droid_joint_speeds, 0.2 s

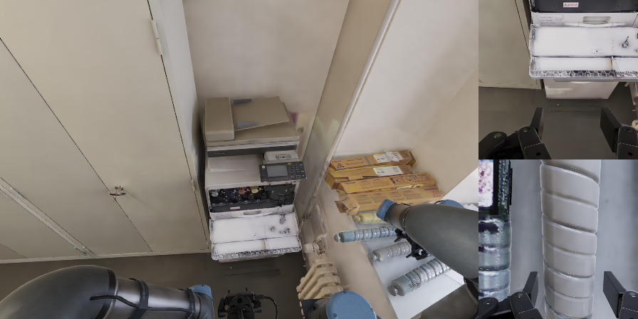R joints -132 -103 -127 -41 90 37, 242 -702 33, -1 1 -100, -98 -18 1, 64. L joints -171 -91 -152 -22 135 -83, 102 11 79, 71 4 -71, 5 -100 0, 57. Camera -106 16 983, 69 -3 -72, -5 -100 0

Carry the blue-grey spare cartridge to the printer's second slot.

[0.00, 0.13, 0.06, -0.20, 0.00, 0.00, 0.26, 0.00, 0.00, 0.00, 0.00, 0.00, 0.00, 0.34]
